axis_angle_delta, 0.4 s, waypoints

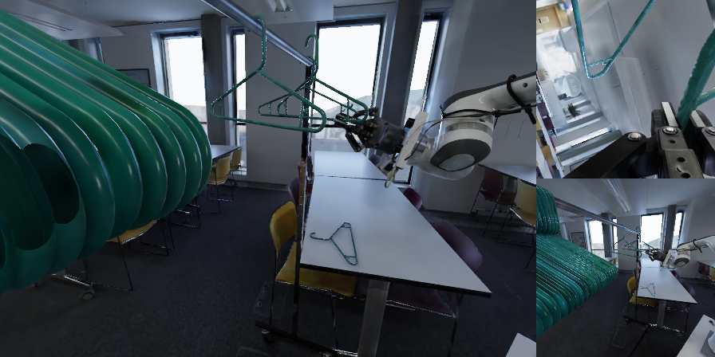R 563 142 653, 63 70 34, -4 -41 91, 9. Camera 138 657 681, 79 -54 -29, -56 -83 1

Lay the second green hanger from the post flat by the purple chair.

position: -3.9 -11.8 -11.0; rotation: -0.85 0.43 -0.31 19.4; gripper: 0.0
